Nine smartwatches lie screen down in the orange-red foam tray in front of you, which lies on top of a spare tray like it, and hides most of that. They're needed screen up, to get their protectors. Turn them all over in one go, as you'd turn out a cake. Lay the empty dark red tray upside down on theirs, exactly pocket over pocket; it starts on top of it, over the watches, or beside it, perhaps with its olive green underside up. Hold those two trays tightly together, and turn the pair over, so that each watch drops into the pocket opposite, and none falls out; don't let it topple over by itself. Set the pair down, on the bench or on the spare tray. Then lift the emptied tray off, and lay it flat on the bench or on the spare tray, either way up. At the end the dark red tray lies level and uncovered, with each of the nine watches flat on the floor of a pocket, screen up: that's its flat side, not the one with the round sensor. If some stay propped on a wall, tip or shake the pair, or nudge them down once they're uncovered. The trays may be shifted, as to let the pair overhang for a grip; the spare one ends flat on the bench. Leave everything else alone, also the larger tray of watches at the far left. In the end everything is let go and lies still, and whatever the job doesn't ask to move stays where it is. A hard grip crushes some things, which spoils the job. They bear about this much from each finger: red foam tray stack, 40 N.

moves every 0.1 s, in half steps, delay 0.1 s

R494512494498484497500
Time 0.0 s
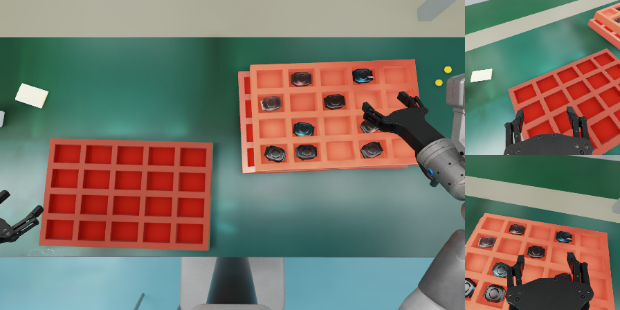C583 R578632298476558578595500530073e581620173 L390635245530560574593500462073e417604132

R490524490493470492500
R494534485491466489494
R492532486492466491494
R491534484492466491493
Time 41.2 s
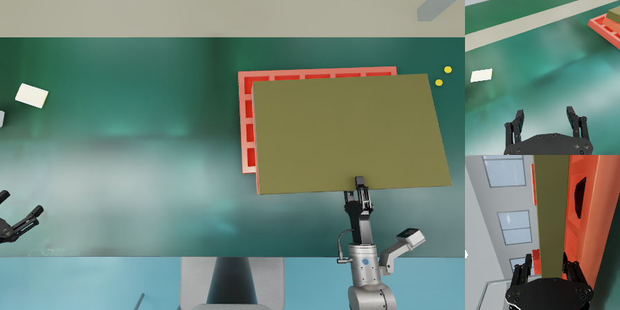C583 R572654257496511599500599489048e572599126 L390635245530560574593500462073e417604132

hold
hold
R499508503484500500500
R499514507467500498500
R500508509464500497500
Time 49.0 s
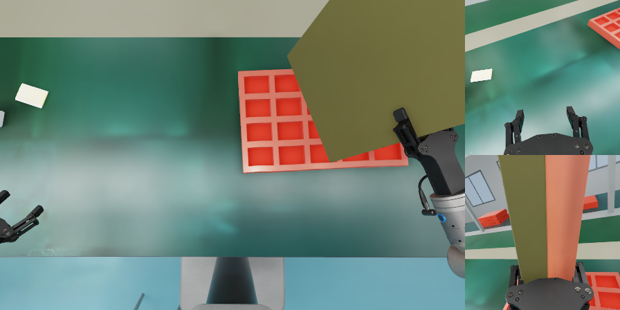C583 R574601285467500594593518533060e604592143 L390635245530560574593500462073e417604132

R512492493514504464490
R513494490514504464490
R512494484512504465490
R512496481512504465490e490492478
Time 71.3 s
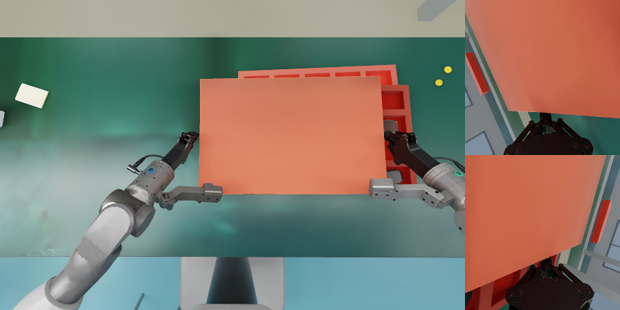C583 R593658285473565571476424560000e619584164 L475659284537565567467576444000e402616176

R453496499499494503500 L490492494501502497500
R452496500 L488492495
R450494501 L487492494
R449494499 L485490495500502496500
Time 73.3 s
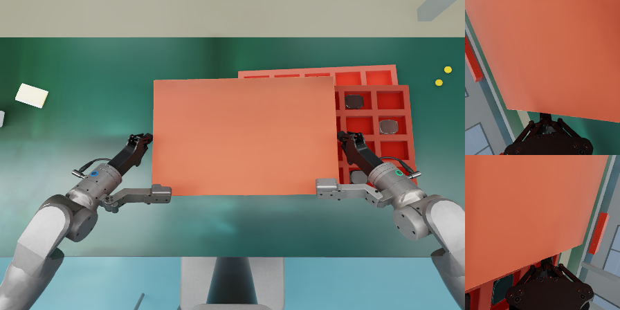C583 R565659285472565571475424560000e613595167 L446658283534565569470576443000e388602167

R451492498 L485496495501500497500
R449492499 L485496495
R449492499 L485496495
R452492497 L490496494
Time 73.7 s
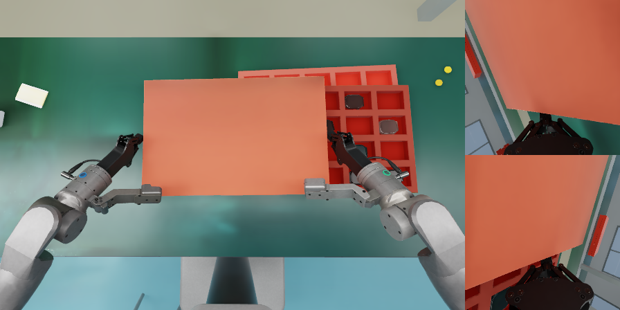C583 R559659285472565571475424560000e611598168 L440658283532565569471576442000e386599165

R454492496 L490494494
R452492497 L487494494500502496500
R448492497 L485496495
R451492498 L485496495
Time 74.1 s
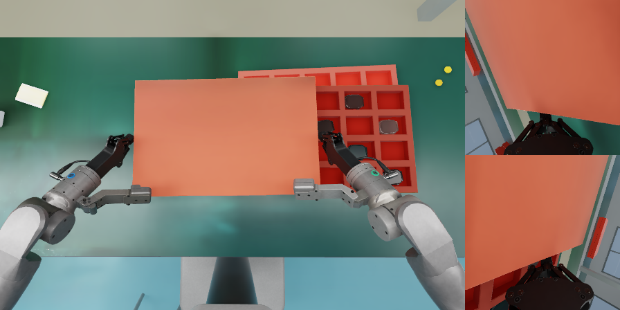C583 R553659285472565571475424560000e609600169 L435658283532565569471576442000e384596164

R451492498502496503500 L485496495501500497500
R451492498 L485496495
R450492496500496504500 L485496495
R454492496500496504500 L491494496
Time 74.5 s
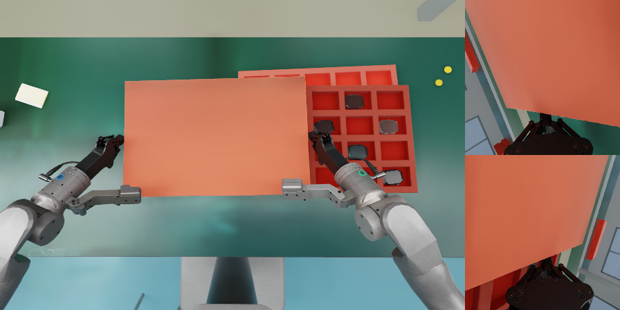C583 R547659285472565571475424560000e606603170 L429658283531564570472576442000e383594162

R455492498502496503500 L491494496
R452492497 L488496495500502496500
R450492496502494503500 L485496495
R450490496502494503500 L485496495499500498500
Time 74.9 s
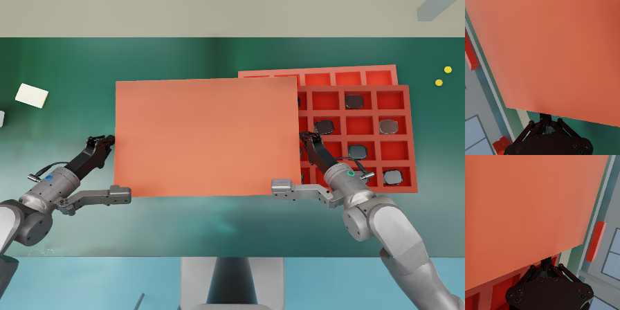C583 R541659285472565571475424559000e603606171 L423658282531565570473576441000e382591161

R450492496 L486494496
R450492496 L486496496
R451492498 L486496496
R455492498 L491496496501502497500
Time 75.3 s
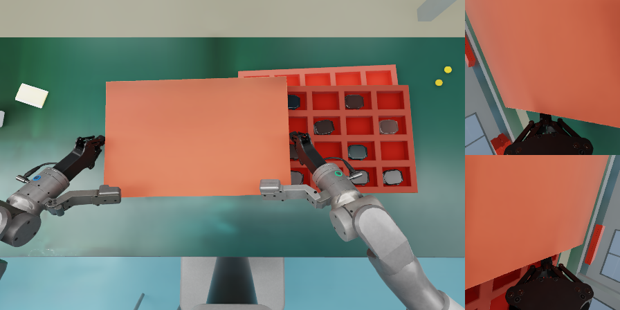C583 R535659285472564571474424559000e600609173 L416658282529565570473576441000e381589160

R454492496 L491494496
R454494496 L491494496501502495500
R451492495 L486494496
R451494495 L488496495500502496500
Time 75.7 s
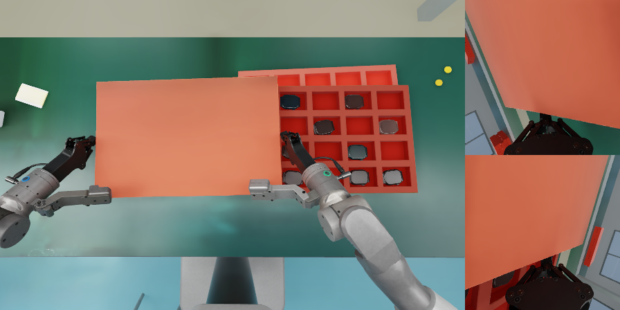C583 R530658285472564571474423559000e597612175 L411658282529565571474576441000e381588159

R451494495 L487496498
R451494495 L487494498501500497500
R451494495 L487494498
R457494497 L494494497
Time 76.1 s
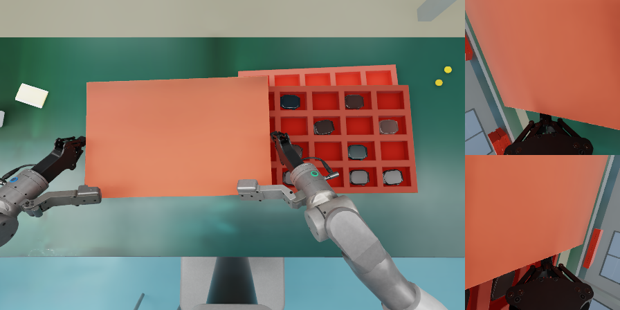C583 R524658285472564571475423559000e594614176 L405658282527565571475576440000e380587159

R457494497 L494496497
R454494496 L491494496
R451494495 L487494498501502497500
R451494495 L487494498
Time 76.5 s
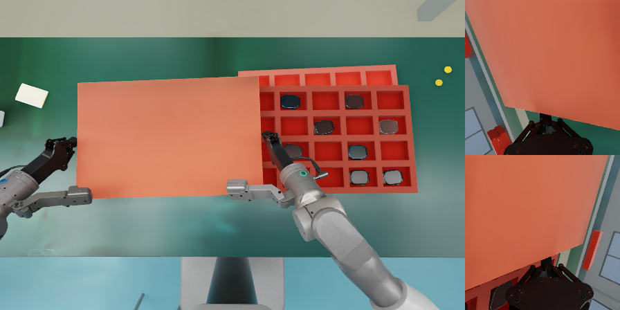C583 R518658285472564571475423559000e590617178 L400658281527565571475576440000e380586158

R453494494 L489494497501502495500
R453494494 L487496498501500495500
R451494495 L487496498
R456494495 L493494499
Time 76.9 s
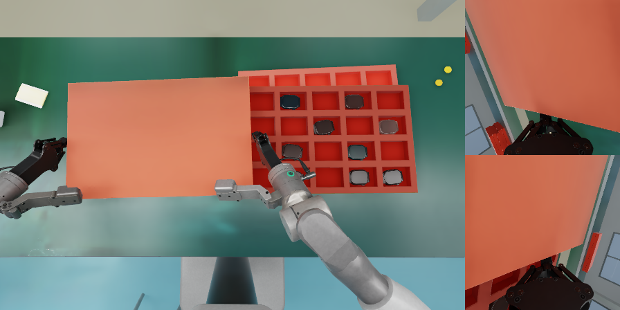C583 R512658285472564571475423559000e586619180 L394658281526565572476576440000e380585158

R456494495 L493494499
R454494496 L490494499
R451494495 L488496500
R453494494 L488496500
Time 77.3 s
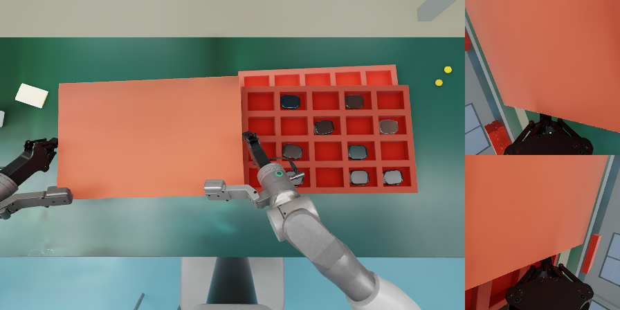C583 R506658285472564571475423559000e582620181 L388659280526565572477576440000e379585158

R453494494 L488494500
R453494494 L489492501
R453494494 L488492502
R456494495 L492492502
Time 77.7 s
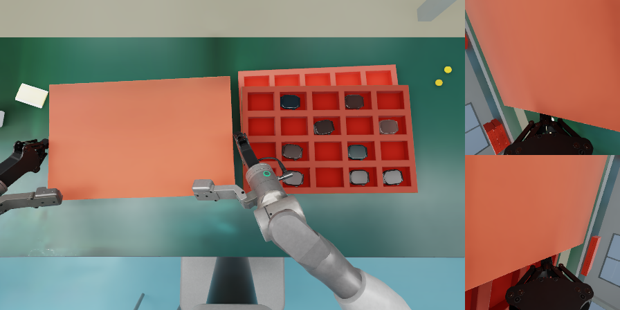C583 R501658285471564571475423559000e578622183 L382659280526565572477576439000e379584159

R460504495 L497502502
R463512496 L499512503
R463516496 L500518500
R463514496 L498518501
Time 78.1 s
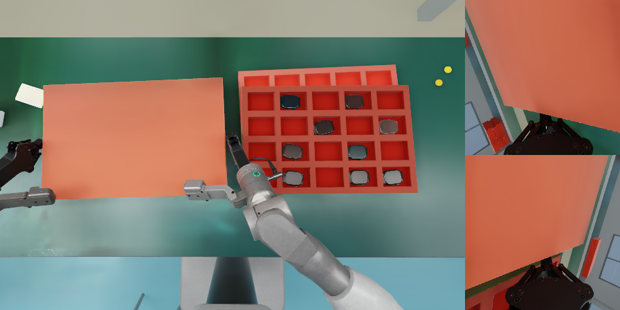C583 R496661285471564571475423559000e574623184 L378661280526565572477576440000e379585161

R463514496 L498518501
R463514496 L498518501
R463514496 L500518500
R469508494 L505510501
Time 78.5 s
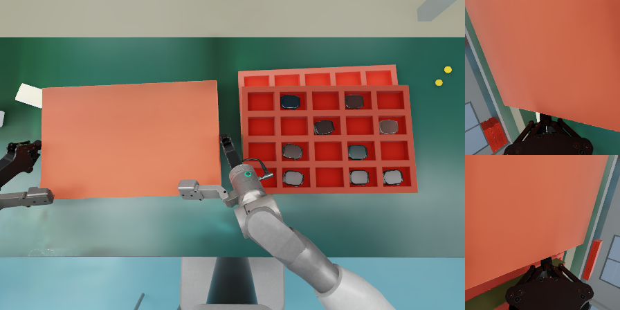C583 R492666285471564571475424559000e570624184 L374666280526565572477576440000e379587163

R475510496 L512512500
R477512497 L514518501
R478516494 L513522499
R477516492499494503500 L513518502
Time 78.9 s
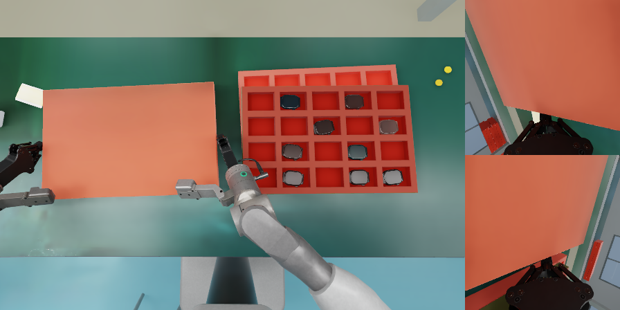C583 R491670286471564571475423559000e569624184 L373670280526565572476576440000e379589165

R477516492499494503500 L513516502
R478512494 L514514501
R477510492 L514512501
R479508491 L514510501
